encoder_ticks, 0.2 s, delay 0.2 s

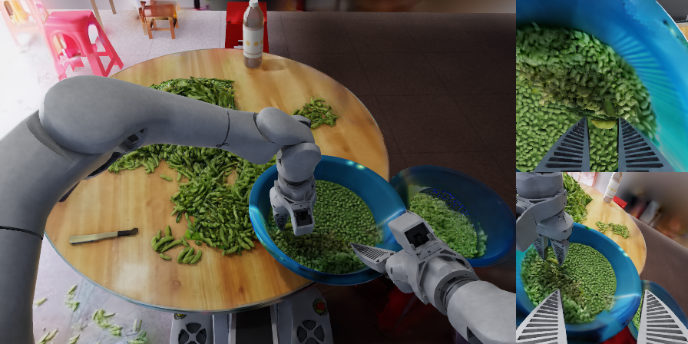R joints -139 -62 65 -168 114 -64 -56, 363 -259 231, 76 2 -65, 34 -86 37, 119. L joints -20 5 121 -87 -9 -5 -55, 474 -101 77, 11 -8 -99, -13 99 -10, 44. Camera 37 20 825, 63 -4 -77, -3 -100 3
467,1342,2790,137,3350,1325,1409,119,1821,2108,3429,1064,1949,1986,1418,44

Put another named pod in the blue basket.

467,1342,2790,137,3350,1325,1409,119,1822,2108,3430,1063,1952,1990,1418,46
